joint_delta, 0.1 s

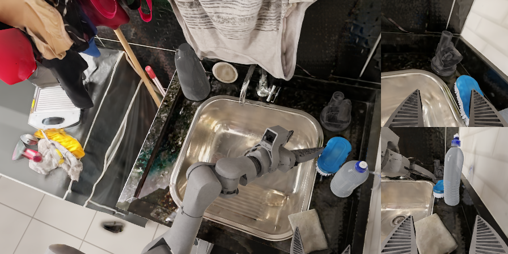R joints -160 7 8 -163 4 -6 7, 288 -271 286, 91 -3 -41, -2 -100 2, 118. L joints 64 -21 26 -118 -15 78 17, 560 -174 271, 66 -48 -57, -40 -87 27, 98. Camera 167 -145 1197, 33 33 -88, 34 -92 -21

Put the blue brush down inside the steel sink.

L466466493550488513527499
